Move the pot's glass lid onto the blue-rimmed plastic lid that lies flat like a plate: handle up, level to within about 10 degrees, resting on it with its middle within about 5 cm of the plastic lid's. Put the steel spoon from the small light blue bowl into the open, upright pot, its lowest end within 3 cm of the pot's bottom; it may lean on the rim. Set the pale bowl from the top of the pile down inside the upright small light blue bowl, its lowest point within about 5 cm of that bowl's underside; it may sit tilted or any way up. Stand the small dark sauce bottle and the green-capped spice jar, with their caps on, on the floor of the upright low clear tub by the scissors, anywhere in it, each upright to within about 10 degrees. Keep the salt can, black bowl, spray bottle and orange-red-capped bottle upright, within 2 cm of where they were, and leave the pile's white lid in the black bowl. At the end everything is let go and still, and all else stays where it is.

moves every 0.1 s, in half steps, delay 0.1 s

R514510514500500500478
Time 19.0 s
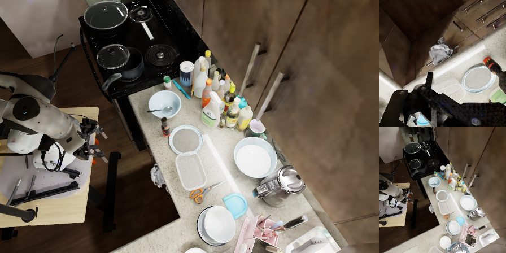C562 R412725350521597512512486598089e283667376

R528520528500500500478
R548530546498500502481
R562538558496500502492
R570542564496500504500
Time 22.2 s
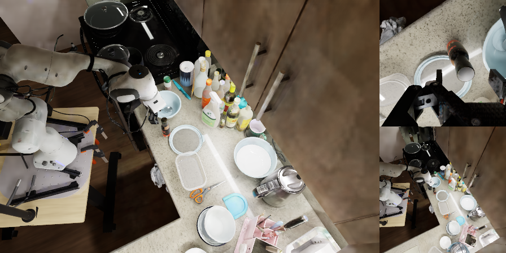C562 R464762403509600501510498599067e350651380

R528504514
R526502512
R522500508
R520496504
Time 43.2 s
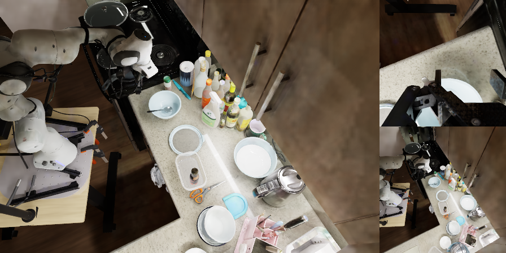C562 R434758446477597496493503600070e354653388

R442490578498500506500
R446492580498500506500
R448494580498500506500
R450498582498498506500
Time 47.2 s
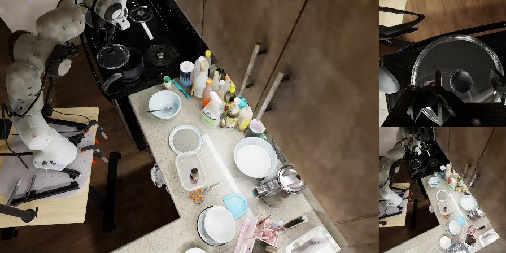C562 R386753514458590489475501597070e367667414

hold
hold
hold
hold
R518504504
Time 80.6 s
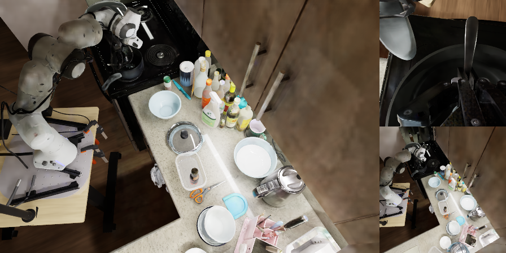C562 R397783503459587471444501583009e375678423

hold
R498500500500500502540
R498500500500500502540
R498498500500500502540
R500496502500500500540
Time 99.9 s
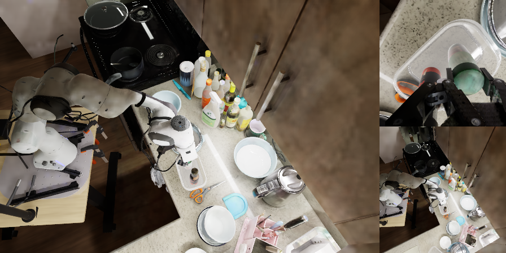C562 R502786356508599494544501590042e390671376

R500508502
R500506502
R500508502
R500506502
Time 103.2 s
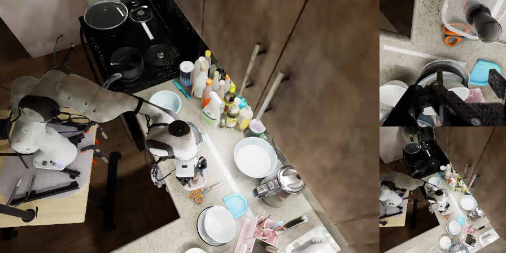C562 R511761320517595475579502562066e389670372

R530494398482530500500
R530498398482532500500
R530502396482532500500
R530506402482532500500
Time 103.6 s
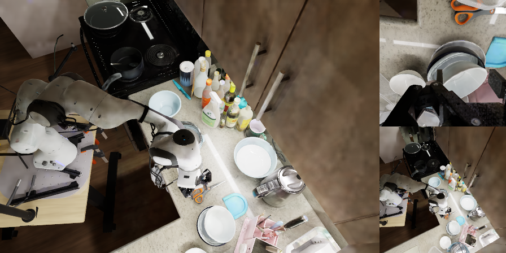C562 R514760306516593468586502550066e394676370

R530508408482530500500
R524506434486522502500
R522504444486520502500
R520504452488518502500
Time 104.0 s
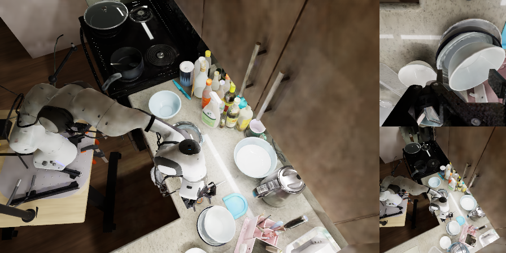C562 R517762297515592463591502542066e398681367

R514500460488516502500
R512502462488516502500
R510502466490516502500
R510500470490514502500
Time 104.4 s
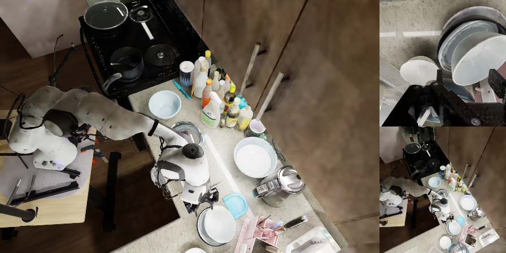C562 R519763291514590460593502536066e401685366

R510500472490512504500
R508500474490512504500
R508500476492512504500
R508500476492512504500
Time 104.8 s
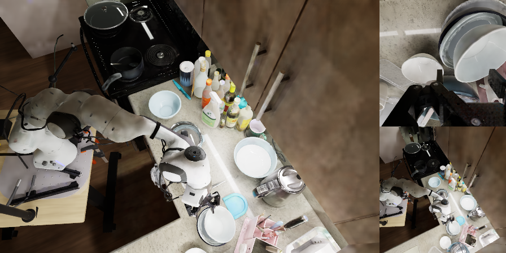C562 R520764288513590458594502533066e402688364

R508502476492510502500
R506500480492510502500
R504498486492508504500
R504496492492506504500
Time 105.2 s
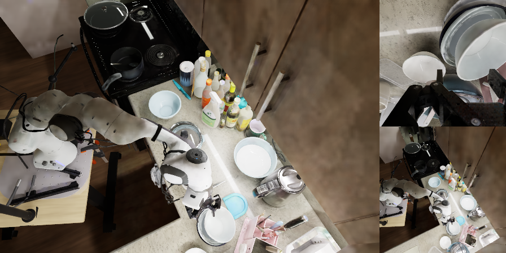C562 R520765286512589457595501530066e404690363

R504494494494506504500
R502494496494506504500
R502494494494506504500
R502496496494504504500
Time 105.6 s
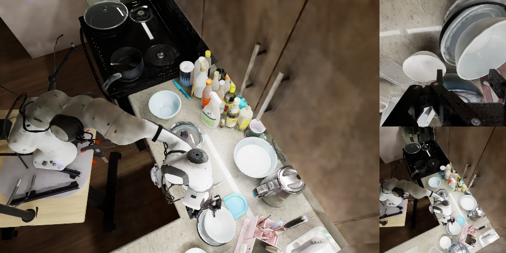C562 R520765285511589456596502529066e404691363

R502498496494502502500
hold
hold
hold
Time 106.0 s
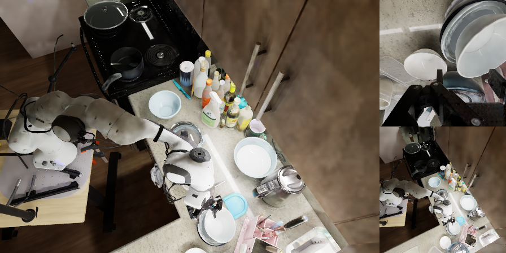C562 R521765285510588454596504528066e405693363

R496498502
R496498500
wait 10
R498498504
R500498504
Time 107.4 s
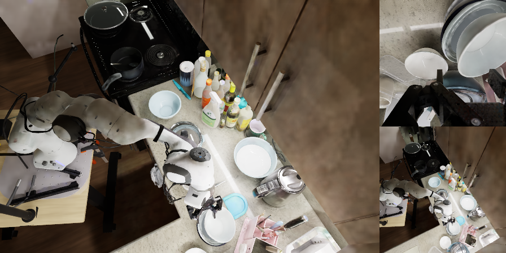C562 R521765284510588453596504528066e405693364

R500498504
hold
hold
hold
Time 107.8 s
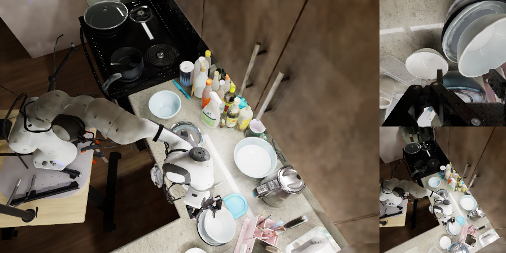C562 R520764285510588454596504528066e405692364

hold
hold
hold
R504518494502502500472
R504534488502504500472
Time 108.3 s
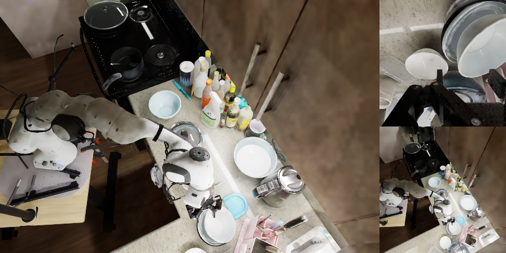C562 R520764285510588454596504528063e405692364

R504548482502506498476
R508558474502506498486
R512548478502506496500
R514546478
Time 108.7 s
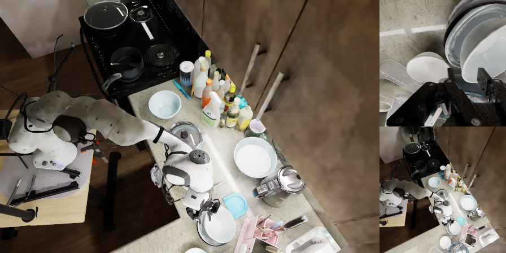C562 R519769284509588454596505527038e405693363

R518540480
R518532484
R520530482
R520528482
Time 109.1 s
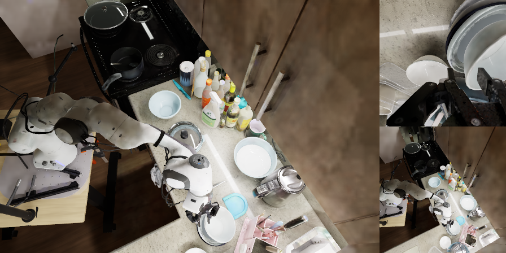C562 R519774282508588454596505526038e406695362

R522526484
R522526484
R524526484
R524524484
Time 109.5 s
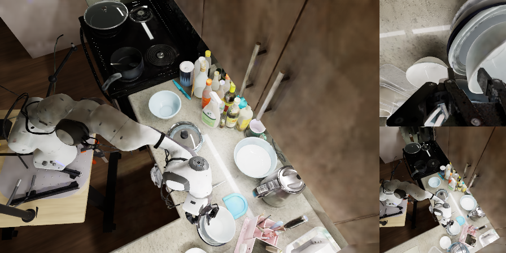C562 R519776280508588454596505526038e407697361

R524524484
R524524484
R524520486
R524516488
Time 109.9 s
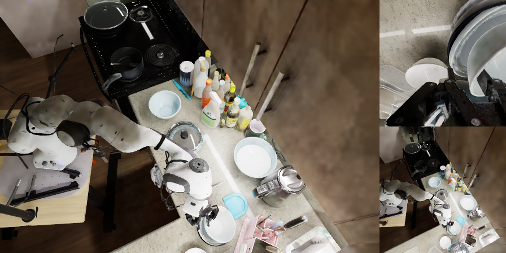C562 R519778280508588454596505526038e407698361

R524512490
R524512492
R522512492
R522512492
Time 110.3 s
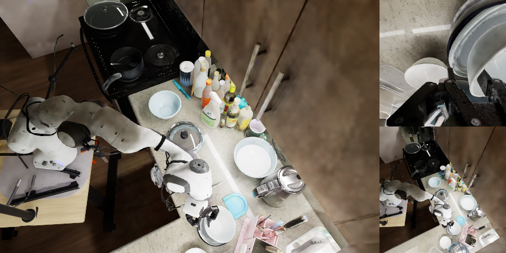C562 R519779279508588454597505526038e407699360

R522508492
R522498496
R520488500
R514482504
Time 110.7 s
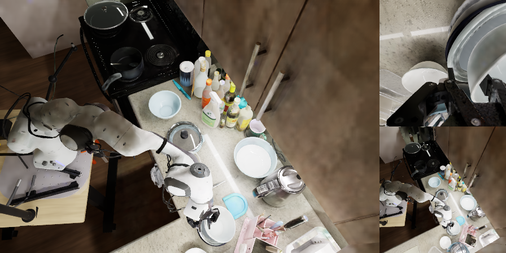C562 R521782277509589455597503525038e408702359

R506484506
R498490504
R492496504
R492500502
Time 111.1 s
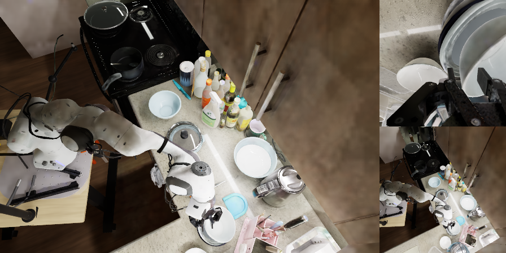C562 R523780278510588454597502525038e409703359

R492500502
R494500502
R494500502
R496500502
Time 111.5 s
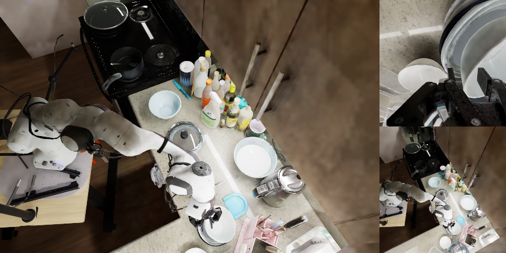C562 R522780278510589455597502525038e409703359

R496498502
R496498502
R496498502
R496498502
R496498502
R496498502
R496500502
R496498502500500502462
R496498502500500502462
R498498502500500502465
R500498502500498500475
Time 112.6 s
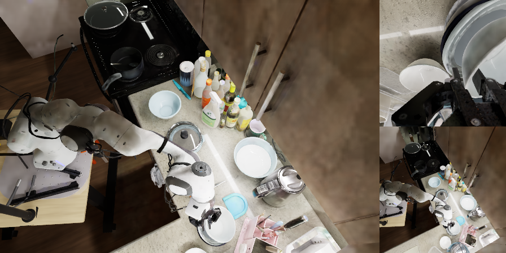C562 R522780278509589455597503524020e408703359

R500498502498498500485
R500500500498498500495
R500478498498498500495
R500454496498498500495
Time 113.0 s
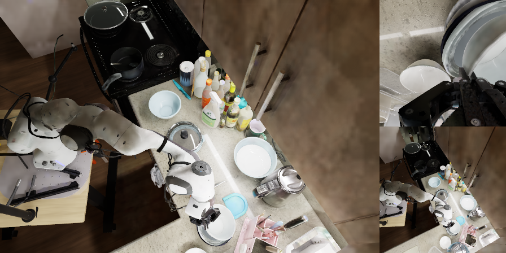C562 R522780279509589455597503524006e408701359

R494420496
R486394496
R472372498
R458364500498494502495
